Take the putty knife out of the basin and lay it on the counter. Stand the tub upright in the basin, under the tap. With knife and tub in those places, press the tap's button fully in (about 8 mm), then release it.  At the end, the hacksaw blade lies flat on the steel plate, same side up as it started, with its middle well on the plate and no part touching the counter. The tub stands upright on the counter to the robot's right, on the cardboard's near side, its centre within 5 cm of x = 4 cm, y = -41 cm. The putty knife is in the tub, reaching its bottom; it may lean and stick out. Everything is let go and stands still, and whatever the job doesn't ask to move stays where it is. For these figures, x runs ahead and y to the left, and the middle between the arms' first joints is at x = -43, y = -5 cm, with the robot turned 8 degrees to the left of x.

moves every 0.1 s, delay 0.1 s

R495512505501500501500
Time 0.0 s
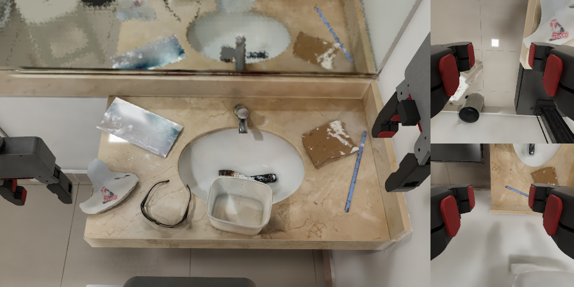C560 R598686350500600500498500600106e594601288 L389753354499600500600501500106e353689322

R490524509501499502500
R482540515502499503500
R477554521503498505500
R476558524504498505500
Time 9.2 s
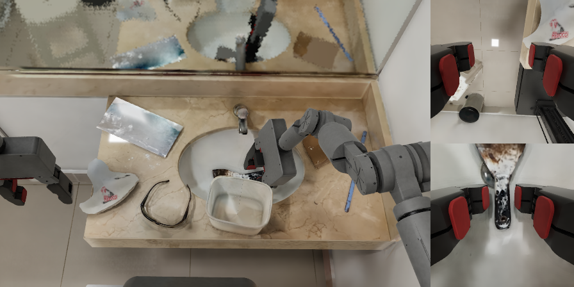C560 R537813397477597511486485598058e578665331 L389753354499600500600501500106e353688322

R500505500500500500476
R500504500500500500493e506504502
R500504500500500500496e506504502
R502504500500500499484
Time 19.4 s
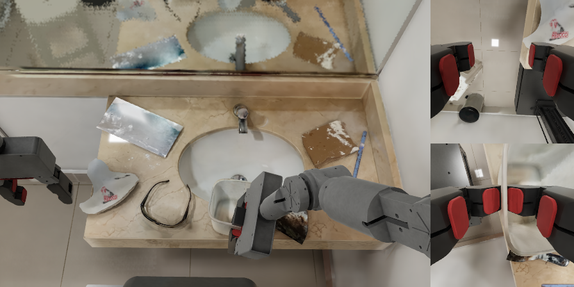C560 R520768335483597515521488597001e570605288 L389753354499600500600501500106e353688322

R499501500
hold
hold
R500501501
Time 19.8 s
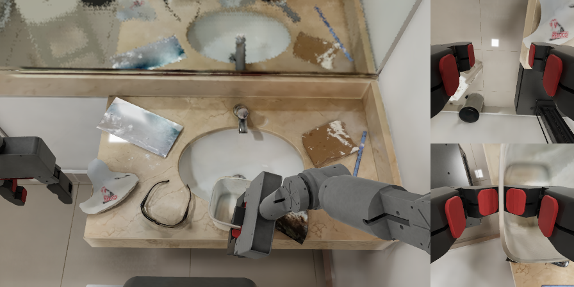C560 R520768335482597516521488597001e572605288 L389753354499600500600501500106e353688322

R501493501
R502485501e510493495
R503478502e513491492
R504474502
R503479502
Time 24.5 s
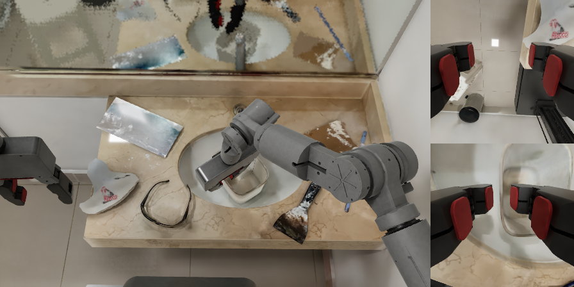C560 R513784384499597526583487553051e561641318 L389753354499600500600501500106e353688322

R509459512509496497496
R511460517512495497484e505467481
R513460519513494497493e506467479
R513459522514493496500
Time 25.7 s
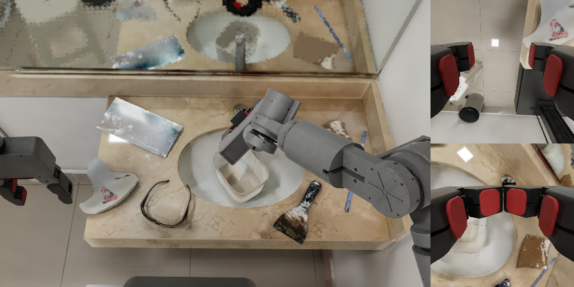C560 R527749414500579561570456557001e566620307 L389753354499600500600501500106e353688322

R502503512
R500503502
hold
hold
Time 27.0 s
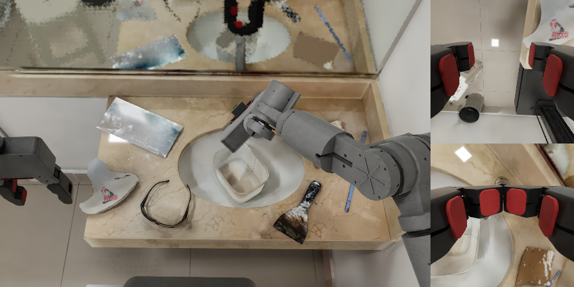C560 R527759425500580560570457557001e567632317 L389753354499600500600501500106e353688322

R500503502e506505507
hold
hold
hold
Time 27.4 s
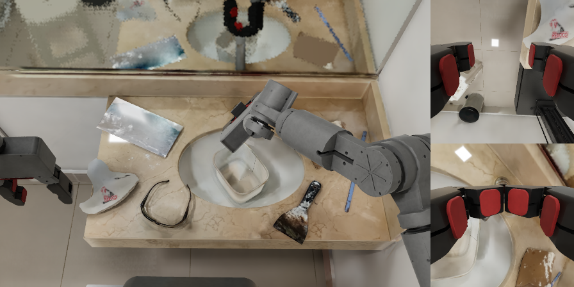C560 R527760425500580560570456557001e568633318 L389753354499600500600501500106e353688322

hold
R500494495
R499487490
R501477483
R502470478
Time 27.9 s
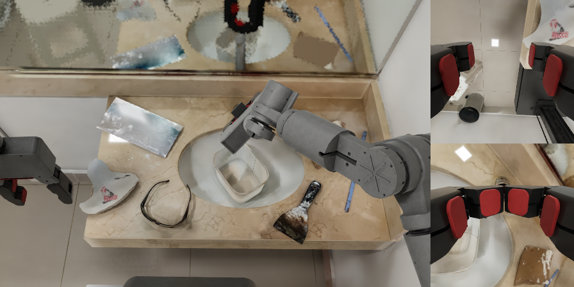C560 R527757422500580560569456557001e569629316 L389753354499600500600501500106e353688322

R515473476
R528477475
R528483482
R523490487
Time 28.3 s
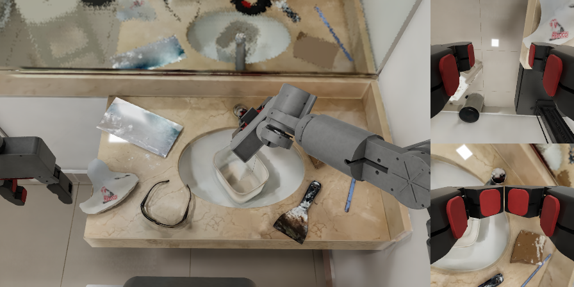C560 R536746411500580560569456557001e574617307 L389753354499600500600501500106e353688322

R512494495
R503499498
hold
hold
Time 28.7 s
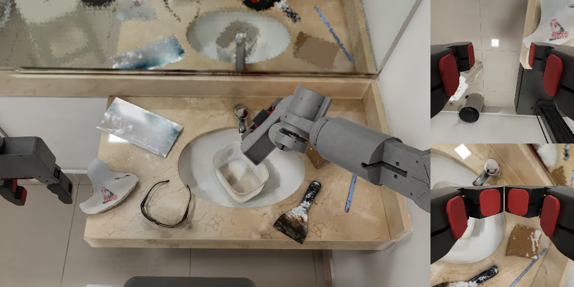C560 R540745409501580561569456557001e577613305 L389753354499600500600501500106e353688322

hold
R502501499500501500500e499500500
R508506496498504501500e499501500
R517512492496508501500e498502501
R525517487495511501500e497502501
R532521482495515502500e497502500
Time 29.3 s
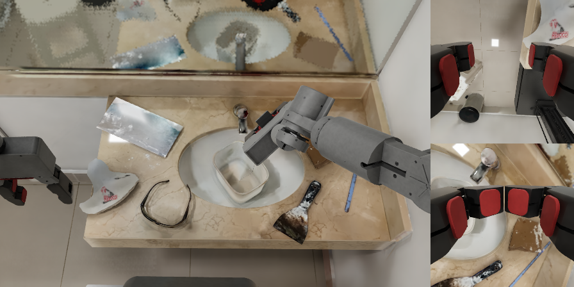C560 R544748407504582557575459553001e577614305 L389753354499600500600501500106e353688322

R539525477494518503500e496502500
R543527473493521503500e496503500
R546528467492525504500e495504501
R549525465492527504500e495504501
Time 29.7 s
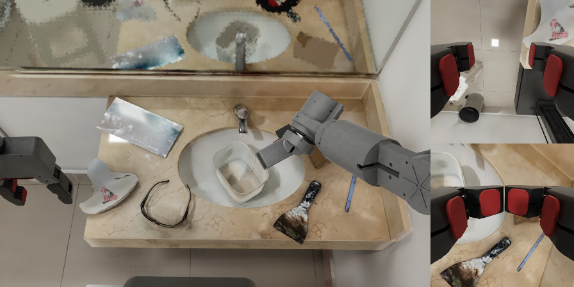C560 R562759397516587546589467532001e575615305 L389753354499600500600501500106e353688322

R548525461493530504500e495504501
R547523459494532504500e494505501
R543520459495533505500e495504501
R539517459496535505500e495505501
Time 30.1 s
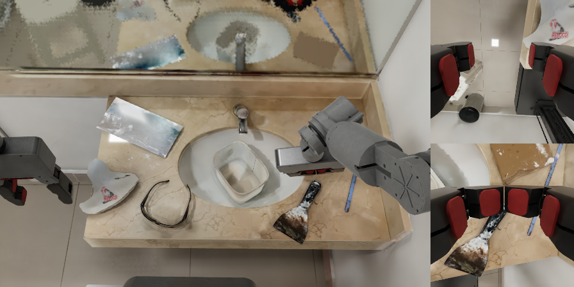C560 R584770377527593525596475487001e572617306 L389753354499600500600501500106e353688322

R534514461497537505500e495505501
R529511465499537506500e495505501
R524509469501537506500e495505501
R518507475502537506500e496505502
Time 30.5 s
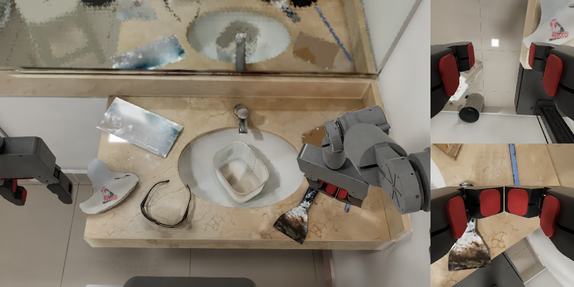C560 R598776361528596507576482438001e570619306 L389753354499600500600501500106e353688322

R513504483503537506500e496506503
R510501490504535506500e496506502
R506499499506534507500e497505502
R505497505506532507500e497505502
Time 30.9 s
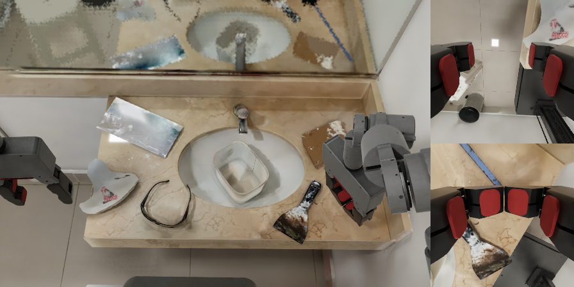C560 R603776357521598500535492407001e569621307 L389753354499600500600501500106e353688322

R504495511507530507500e497505502
R504493515508528506500e498503501
R504491520508526506500e498503501
R504490521508522506500e499503501
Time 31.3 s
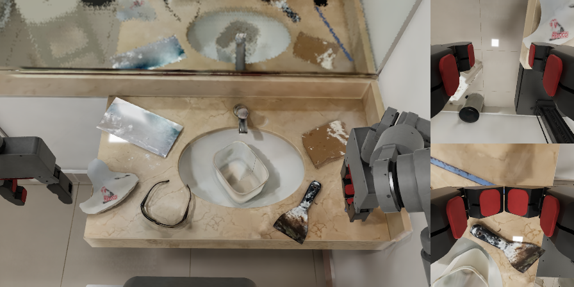C560 R605773363512599504494505400001e568623308 L389753354499600500600501500106e353688322

R504489522508519505500e499502500
R503490520507516505500e499502501
R504491517505512504500e499502501
R503493513504509502500e499501501
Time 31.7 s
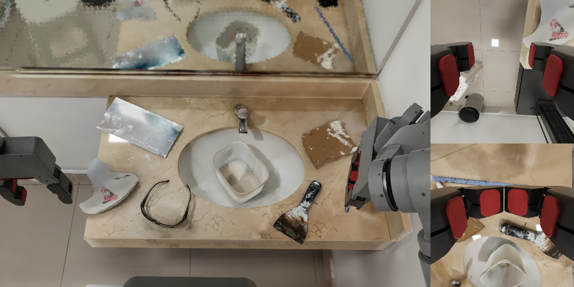C560 R607769371507599511469513406001e567624308 L389753354499600500600501500106e353688322

R501496507503505501500e499500499
R501499502e500500500
hold
hold
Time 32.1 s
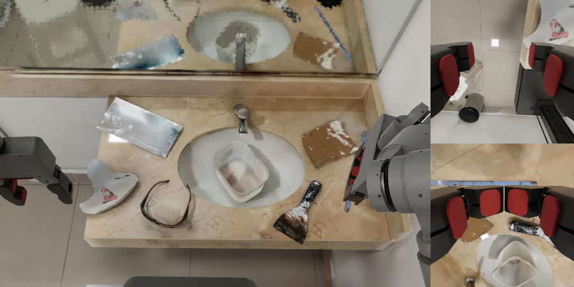C560 R607768373506599514465515408001e567624308 L389753354499600500600501500106e353688322

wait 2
R501505500
R502510500
R503517500e516499508
R504522499e521499511
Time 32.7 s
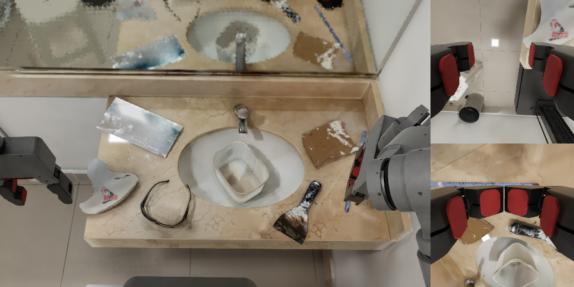C560 R608772374506599514465516408001e569625310 L389753354499600500600501500106e353688322

R504524499
R506524499
R505524499
R504523499499500500500e517506512
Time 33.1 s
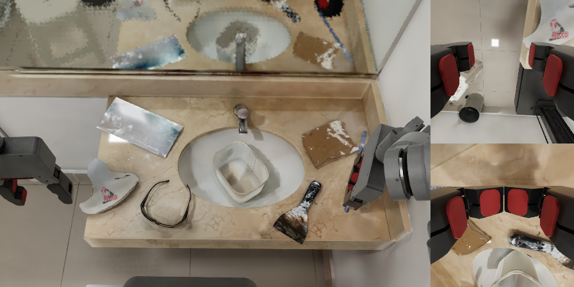C560 R610781373507599514465515408001e575626313 L389753354499600500600501500106e353688322

R503517499e516503509
R501510499
R501506500
R500504500
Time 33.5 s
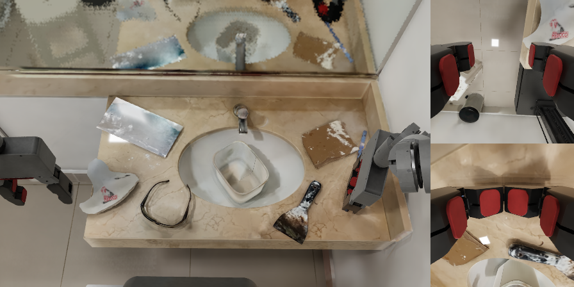C560 R611787373507599513465515408001e579628317 L389753354499600500600501500106e353688322

hold
hold
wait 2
R499500493
R499500487499499500500
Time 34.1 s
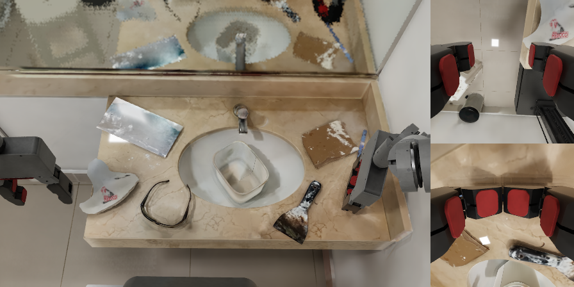C560 R611788373507599514465515408000e580628317 L389753354499600500600501500106e353688322

R499501479499498500500
R498501473499498501500e512485492
R498501472499498501500e514484491
R499501472
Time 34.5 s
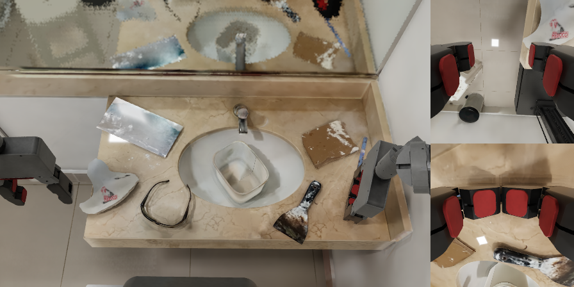C560 R611788362506599512467514406000e583623314 L389753354499600500600501500106e353688322

R498500471499498500500
R498500472498497500500
R498500472497497501500
R498500471497498501500
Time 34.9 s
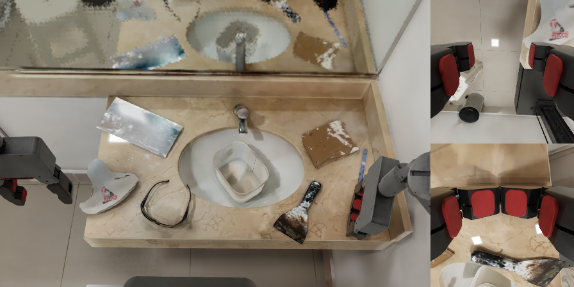C560 R610788352505599510470511405000e586618311 L389753354499600500600501500106e353688322

R498500471497498501500
R498500472497497501500
R498499474497497501500
R498498474497498501500
